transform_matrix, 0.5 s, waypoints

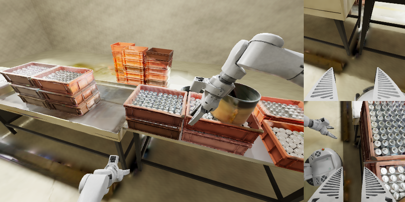R 499 -173 374, 14 28 -95, 94 -35 4, 56. L 441 242 -48, 50 2 -86, 0 -100 -3, 119. Base. Camera 57 27 799, 81 0 -59, 0 -100 0
right matrix: 0.322 0.936 0.143 0.499 0.893 -0.351 0.282 -0.173 0.314 0.037 -0.949 0.374; gripper: 0.056
left matrix: 0.865 -0.002 0.503 0.441 -0.017 -1.000 0.024 0.242 0.502 -0.029 -0.864 -0.048; gripper: 0.119
base: 0.000 0.000 0.000

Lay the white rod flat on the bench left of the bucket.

right matrix: 0.322 0.936 0.144 0.499 0.893 -0.351 0.281 -0.173 0.314 0.038 -0.949 0.374; gripper: 0.055
left matrix: 0.864 -0.002 0.503 0.441 -0.017 -1.000 0.024 0.242 0.503 -0.029 -0.864 -0.048
base: 0.024 -0.008 0.040
